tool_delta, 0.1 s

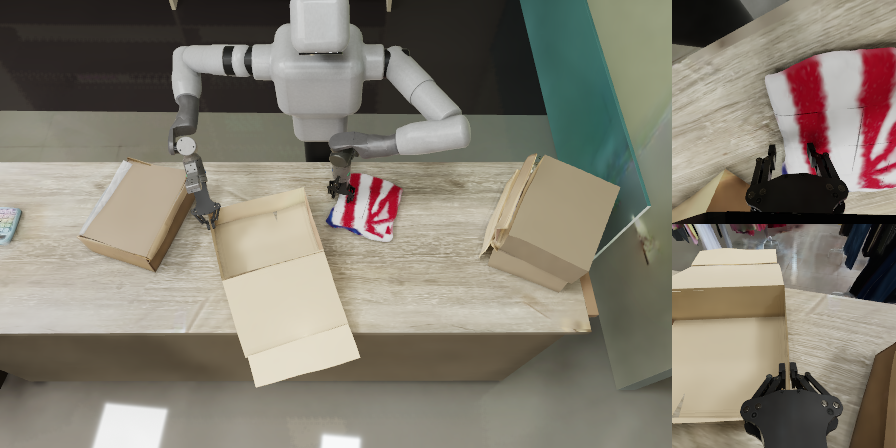R -387 1477 755, 26 51 -82, -95 0 -31, 7. L 16 1549 904, 0 100 0, 94 0 -33, 45. Camera 1573, 0 89 46, 100 0 0

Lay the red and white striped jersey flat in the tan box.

R500500500500500500493 L500500500500500500495
